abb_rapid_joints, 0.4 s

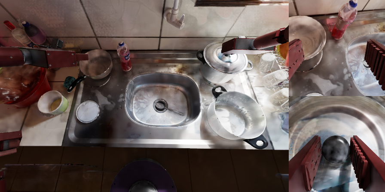R joints 27 68 -14 -37 98 68 14, 852 -411 166, 50 1 -87, 0 -100 -1, 29. L joints -11 64 -42 -86 -68 90 -41, 695 261 300, 59 -37 -71, -28 -93 25, 61. Base. Camera 388 -3 696, 37 2 -93, 4 -100 -1
T_ROB_R: MoveAbsJ [27.2,67.8,-13.9,-36.6,98.0,67.9,14.4], vmax, fine, tool0;
T_ROB_R: g_MoveTo 28.7;
T_ROB_L: MoveAbsJ [-11.3,63.7,-41.6,-86.5,-68.3,90.2,-40.7], vmax, fine, tool0;
T_ROB_L: g_MoveTo 61.0;
Set_base [0.0,0.0,0.0];

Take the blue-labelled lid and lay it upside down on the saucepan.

T_ROB_R: MoveAbsJ [31.8,65.1,-13.3,-43.2,99.8,69.9,18.7], vmax, fine, tool0;
T_ROB_R: g_MoveTo 0.0;
T_ROB_L: MoveAbsJ [-10.3,67.1,-45.0,-85.5,-71.2,88.6,-45.1], vmax, fine, tool0;
T_ROB_L: g_MoveTo 54.6;
Set_base [0.0,-0.1,0.0];
